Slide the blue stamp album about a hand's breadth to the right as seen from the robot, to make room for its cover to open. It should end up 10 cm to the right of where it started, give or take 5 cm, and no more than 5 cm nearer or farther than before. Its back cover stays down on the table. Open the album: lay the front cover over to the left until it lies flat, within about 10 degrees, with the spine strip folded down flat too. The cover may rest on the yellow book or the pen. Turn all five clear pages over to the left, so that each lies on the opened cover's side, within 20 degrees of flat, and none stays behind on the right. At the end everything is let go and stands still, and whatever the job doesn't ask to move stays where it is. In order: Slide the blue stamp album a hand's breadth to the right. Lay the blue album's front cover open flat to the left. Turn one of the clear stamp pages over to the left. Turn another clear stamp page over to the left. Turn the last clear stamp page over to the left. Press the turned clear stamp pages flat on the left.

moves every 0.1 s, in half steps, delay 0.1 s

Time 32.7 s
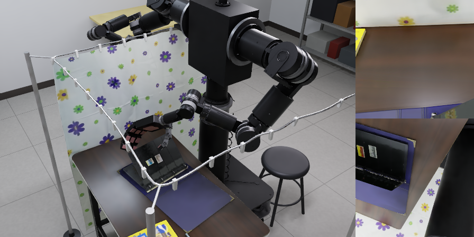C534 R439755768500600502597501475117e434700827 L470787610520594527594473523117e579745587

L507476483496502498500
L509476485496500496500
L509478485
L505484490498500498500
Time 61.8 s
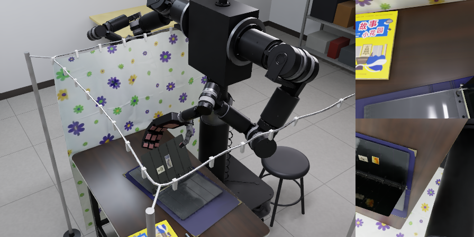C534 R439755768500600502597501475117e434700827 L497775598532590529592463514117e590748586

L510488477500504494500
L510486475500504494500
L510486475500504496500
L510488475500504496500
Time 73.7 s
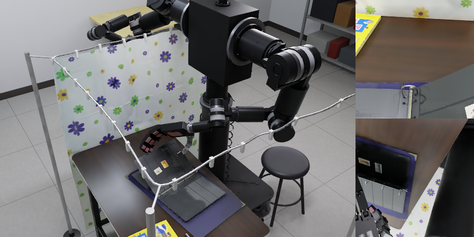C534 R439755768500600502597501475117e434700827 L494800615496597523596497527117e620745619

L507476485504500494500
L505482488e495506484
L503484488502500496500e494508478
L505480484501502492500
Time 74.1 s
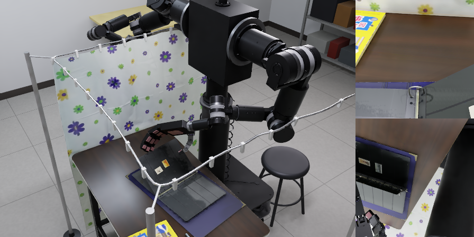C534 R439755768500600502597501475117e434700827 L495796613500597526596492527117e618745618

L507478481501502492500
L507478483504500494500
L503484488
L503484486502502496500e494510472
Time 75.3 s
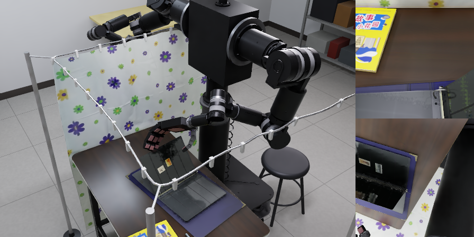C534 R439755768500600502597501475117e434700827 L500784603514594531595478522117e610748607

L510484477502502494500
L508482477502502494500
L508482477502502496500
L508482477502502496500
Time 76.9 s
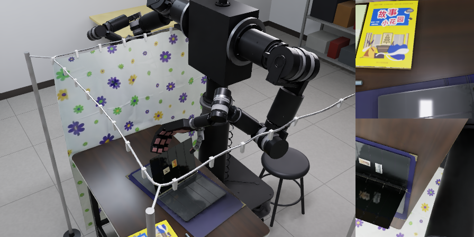C534 R439755768500600502597501475117e434700827 L509773586530589535592464513117e598749588

L512494475
L512494475502502496500e487496489
L512494475502502494500e483496487
L512494477502502494500
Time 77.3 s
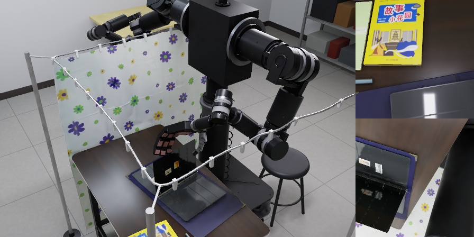C534 R439755768500600502597501475117e434700827 L512772581534587536591460511117e596749584

L509496481
L509498481502502498500
L514500479
L514500475502500496500
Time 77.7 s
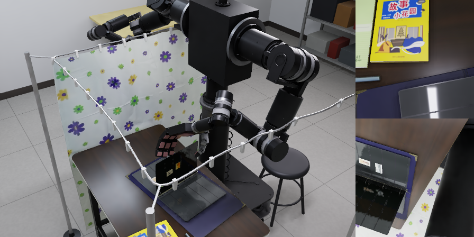C534 R439755768500600502597501475117e434700827 L514771577537585536590457509117e594748580

L516500477502500494500
L514498477
L514500475502502496500
L513500481
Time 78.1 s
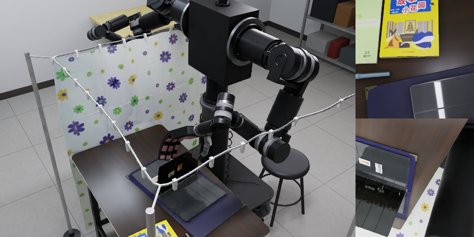C534 R439755768500600502597501475117e434700827 L518771572540584537588454508117e595748576

L513502481
L517504481
L519506481
L517506483
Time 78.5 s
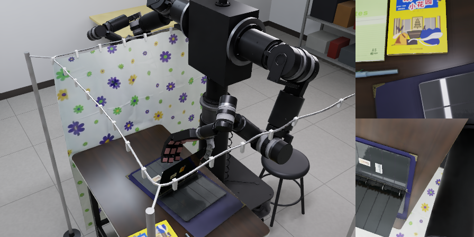C534 R439755768500600502597501475117e434700827 L521772568541583537588453507117e596748573

L515506483
L513504485
L513504487
L511504487
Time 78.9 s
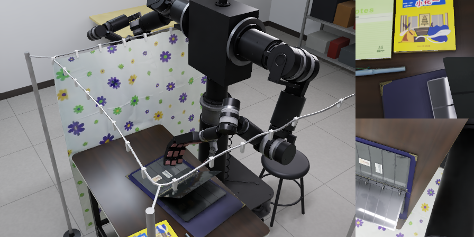C534 R439755768500600502597501475117e434700827 L524773564541583537588453507117e598748572

L509504489
L506502494
L500490500
L494478504
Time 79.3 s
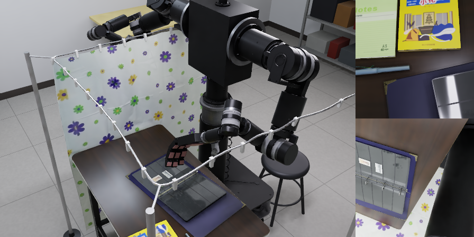C534 R439755768500600502597501475117e434700827 L525773563541583537588453507117e599748571

L492472507e472494504
L492472507
L494482504
L498494500
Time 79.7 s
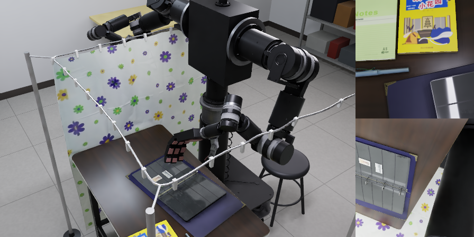C534 R439755768500600502597501475117e434700827 L524768564541583537588453507117e595747571

hold
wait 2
L496500502e498500500
L489504509e500500502
L479508518502502504500e502502506
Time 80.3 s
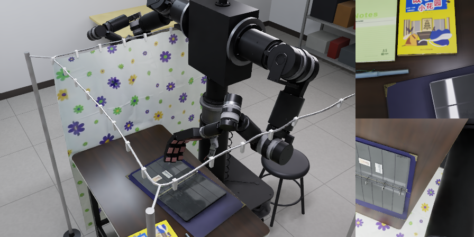C534 R439755768500600502597501475117e434700827 L524767564541583537588453507117e595747571

L468512528505502508500e505504510
L459516537505502508500e505504512
L453520544507504508500e503504514
L448524552507502510500e505504516
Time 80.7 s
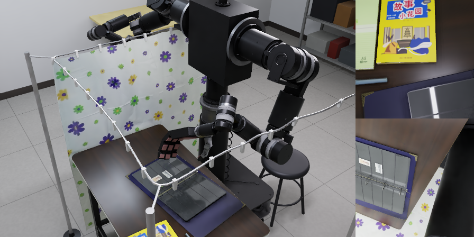C534 R439755768500600502597501475117e434700827 L516770571537584539591458505117e595748573

L442530558507502512500e509506517
L443534564507502512500e509506519
L441538569507500512500e510506521
L441544573505500512500e512506521
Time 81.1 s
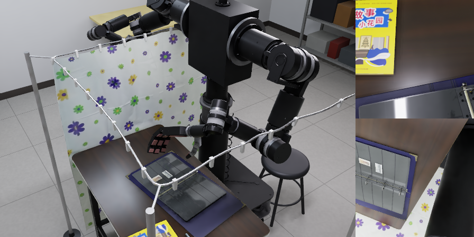C534 R439755768500600502597501475117e434700827 L502776584529585543594467502117e597749577

L443548574505498512500e512506521
L447552574503496512500e514506523
L453556574501496512500e514506523
L459560571501496512500e514506523
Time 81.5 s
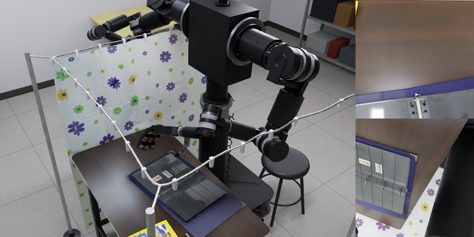C534 R439755768500600502597501475117e434700827 L490787599520587546597476503117e599750582

L467564569499494512500e514504523
L473564564495492510500e516504523
L480566560493492511500e514504521
L488566553491494513500e514504521
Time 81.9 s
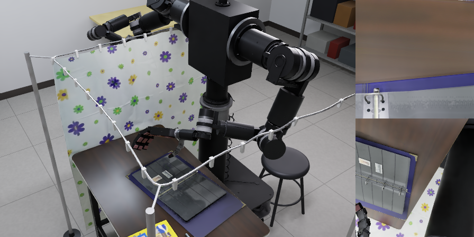C534 R439755768500600502597501475117e434700827 L482800613508589544599486509117e602751586

L495564546491494511500e513502519
L501560540489492511500e513502519
L505556534487492511500e513502519
L512552529485492511500e511502517
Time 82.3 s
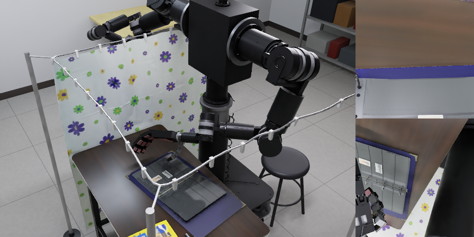C534 R439755768500600502597501475117e434700827 L480813621497593537599497516117e605751590

L514546523485494511500e511502515
L515540517485496511500e511500513
L517532511485494511500e511500513
L519526509485494511500e511500511
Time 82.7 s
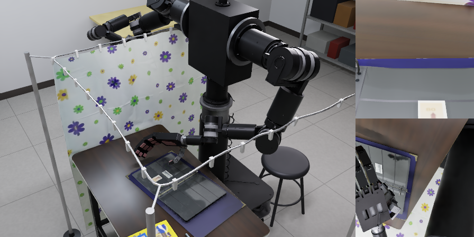C534 R439755768500600502597501475117e434700827 L483822625486596525597508521117e608752594

L519522507487496509500e509500509
L516516505489498509500e507500508
L514512503491498509500e506500506
L512508501490498507500e504500506
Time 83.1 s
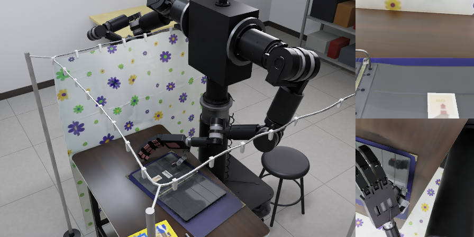C534 R439755768500600502597501475117e434700827 L486826626478596515596518523117e609752596

L508504501492498505500e504500504
L504502502e502500502
Le502500500
hold
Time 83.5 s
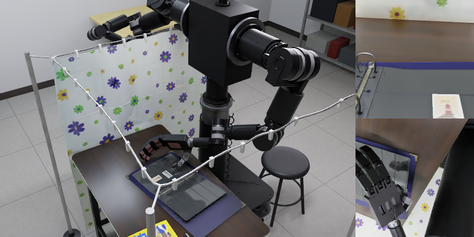C534 R439755768500600502597501475117e434700827 L487826626475596511595522523117e610752596

hold
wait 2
L502510500
L502520498
L500522498
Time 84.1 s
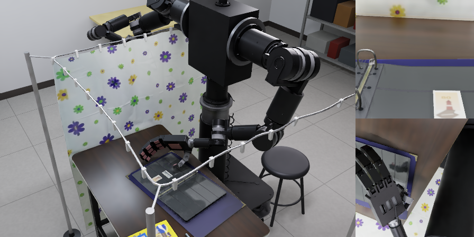C534 R439755768500600502597501475117e434700827 L488828626476596511595521523117e609752596

L500520500
L500516498
L502514496
L504508494
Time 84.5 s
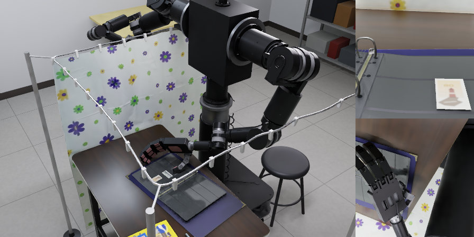C534 R439755768500600502597501475117e434700827 L488832625476596511595521523117e606752594

L508502493
L509500491
L509502491
L507502491
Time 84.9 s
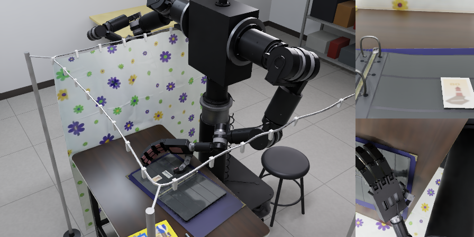C534 R439755768500600502597501475117e434700827 L489833624475596511595522523117e608752594

L507500491
L506502494e511500509
L502504496e505498514
L502504498
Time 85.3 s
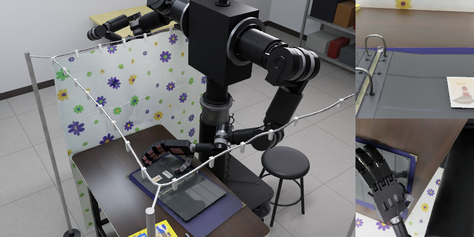C534 R439755768500600502597501475117e434700827 L490833623475596511595522523117e609752594

L502504500
hold
L502500500
L502498498
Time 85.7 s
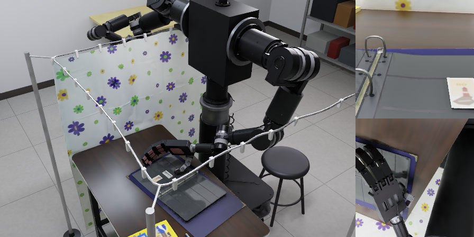C534 R439755768500600502597501475117e434700827 L490833623475596511595522523117e609752595

hold
L502498498e509498513
L504496498e511498515
L504496498
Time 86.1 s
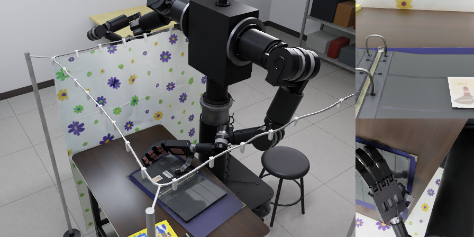C534 R439755768500600502597501475117e434700827 L491833622476596511595521523117e610752596

L502496498
L504496496
L504496496
L504494496
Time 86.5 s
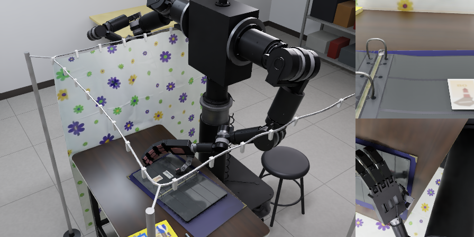C534 R439755768500600502597501475117e434700827 L491832622475596511595522523117e612752596

L502494498
L502494496
L504490496
L504490496e515500507
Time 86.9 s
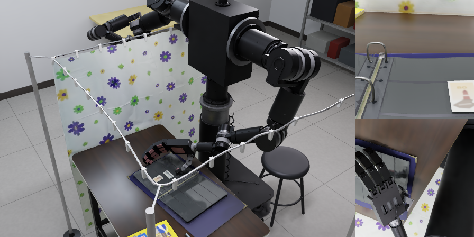C534 R439755768500600502597501475117e434700827 L492830621475596511595522523117e614752596

L504490496
L504488496
L504486496
L504486496
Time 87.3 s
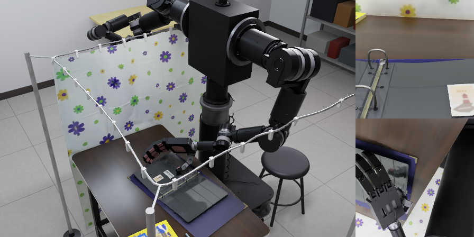C534 R439755768500600502597501475117e434700827 L493827620475596511595522523117e616752596

L504488496
L506488496
L506486496
L504486494
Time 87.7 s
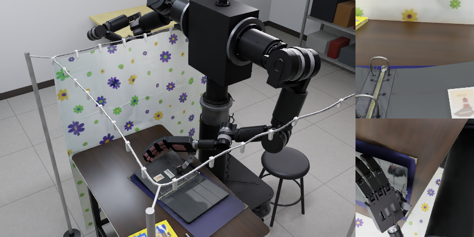C534 R439755768500600502597501475117e434700827 L493824620475596511595522523117e619752596

L504486494
L506486494
L506486494
L506486494
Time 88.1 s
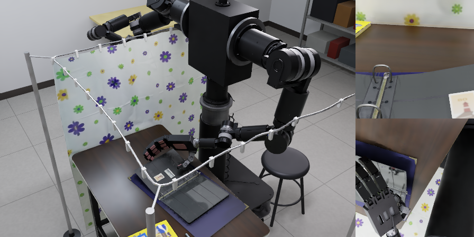C534 R439755768500600502597501475117e434700827 L494821619475596511595522523117e622752595

L506484494
L506482494
L506482494
L507484491
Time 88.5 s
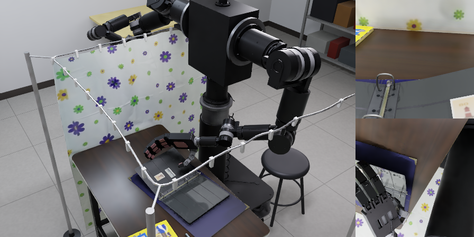C534 R439755768500600502597501475117e434700827 L495818617475596511595522523117e624752595

L507482491
L507482491
L507480491
L509478489500500498500
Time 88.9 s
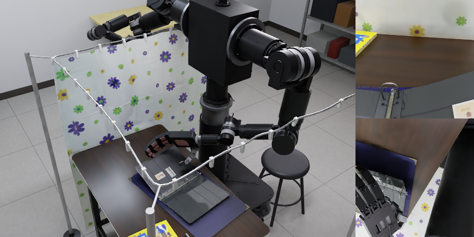C534 R439755768500600502597501475117e434700827 L497813616475596511595522523117e627751594

L509476489500500496500
L507484491
L506482494500500496500
L505478492499500492500e510494531
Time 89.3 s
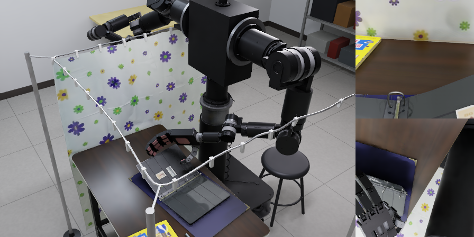C534 R439755768500600502597501475117e434700827 L498809614478597511595520523117e630751595

L505474492499498492500e509492539
L506484500504498496500
L504484494500500496500
L505478492499500492500
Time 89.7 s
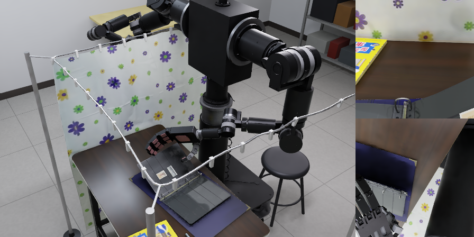C534 R439755768500600502597501475117e434700827 L499805613482598510596515523117e632750600

L503474492499498492500e499492540
L503480492500498494500e497490542
L506480494501498492500
L505476492499500490500
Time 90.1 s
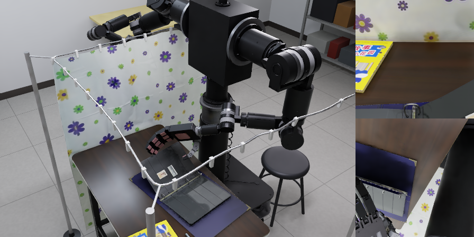C534 R439755768500600502597501475117e434700827 L500800611488599509597510523117e631748606

L505474490499500492500
L505476490499498492500
L502488494e494492529
Le497494518
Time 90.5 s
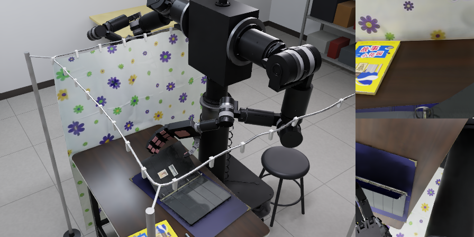C534 R439755768500600502597501475117e434700827 L501795609494599509597504524117e630747609

hold
hold
hold
L504490496500502496500
